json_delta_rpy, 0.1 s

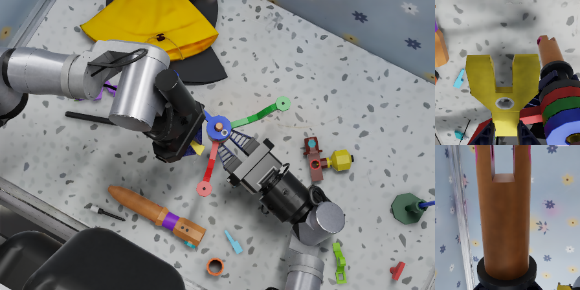R 401 18 172, 26 96 0, -96 26 0, 22. L 343 33 244, -1 -25 -97, 100 -2 0, 19. Camera 191 -101 1317, 16 9 -98, 48 -87 0

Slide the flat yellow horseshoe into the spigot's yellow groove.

{"right": {"grip": 0.00}, "left": {"position": {"x": 6.4, "y": -13.2, "z": 8.5}, "rotation": {"roll": 0.0, "pitch": -0.1, "yaw": -1.6}, "grip": 0.00}}
